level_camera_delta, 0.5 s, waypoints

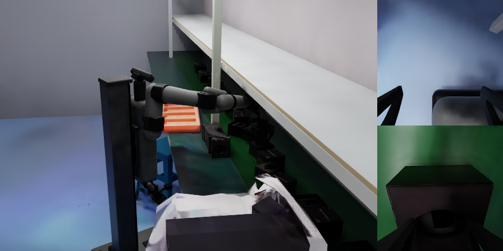R 369 769 1854, 3 100 1, 94 -3 35, 53. L -150 1334 2190, 44 85 29, 55 0 -83, 89. Base. Camera 840, 0 34 94, 100 0 0

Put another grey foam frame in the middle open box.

R498502500500500500493 L500501500500500498501
